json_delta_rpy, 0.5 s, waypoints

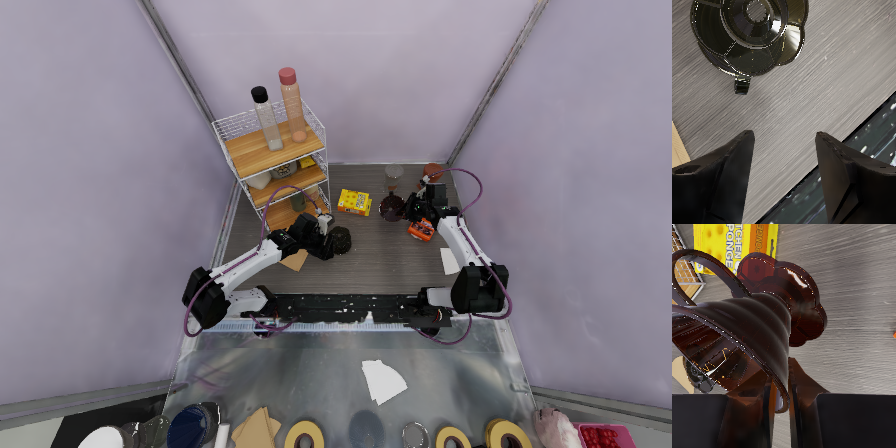R 337 -222 154, 62 35 -70, -10 -85 -51, 9. L 193 72 117, 30 -58 -76, -59 -74 33, 50. Camera -155 16 951, 49 2 -87, 0 -100 -2

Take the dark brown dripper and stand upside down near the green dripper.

{"right": {"position": {"x": -44.7, "y": 24.9, "z": 45.4}, "rotation": {"roll": -21.2, "pitch": -29.6, "yaw": 30.2}, "grip": 0.00}, "left": {"position": {"x": -6.4, "y": -45.9, "z": 119.0}, "rotation": {"roll": -7.6, "pitch": 35.5, "yaw": 3.9}}}
